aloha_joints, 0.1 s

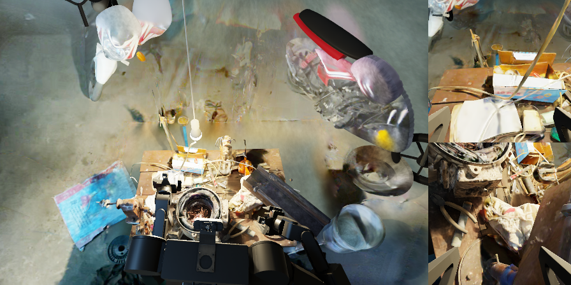R joints 23 54 -19 -135 -40 51 48, 237 -237 311, 48 51 -71, 87 -21 44, 78. L joints -2 -6 2 113 4 1 -43, 438 242 244, 92 3 -38, 3 -100 -3, 99. Camera -107 -27 1446, 54 3 -84, 7 -100 1
[-0.040, -0.100, 0.036, 1.978, 0.073, 0.020, -0.757, 0.99, 0.395, 0.939, -0.329, -2.356, -0.697, 0.887, 0.832, 0.78]

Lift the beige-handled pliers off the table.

[-0.036, -0.100, 0.036, 1.980, 0.074, 0.020, -0.764, 0.99, 0.329, 0.904, -0.207, -2.355, -0.580, 0.934, 0.841, 0.78]
